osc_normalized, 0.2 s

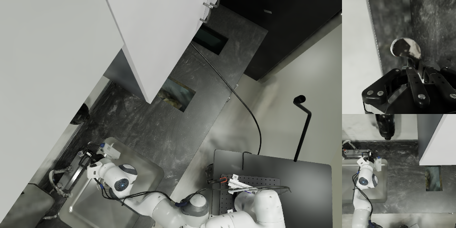R 909 -248 62, 73 -45 -52, -39 35 -85, 16. Camera 447 -248 1410, 1 -16 -99, -100 -7 0

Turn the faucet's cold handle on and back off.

[0.040, -0.022, -0.002, -0.048, 0.018, 0.174, 1.00]
